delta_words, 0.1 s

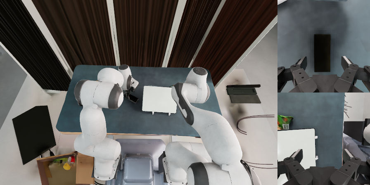R 311 899 472, -1 100 -2, -7 -2 -100, 85. L -51 1123 667, 13 99 -9, -50 -1 -87, 74. Camera 1205, 1 85 52, 100 -2 0

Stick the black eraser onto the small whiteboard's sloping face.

L right 7 down 15 away 5 tipright 1
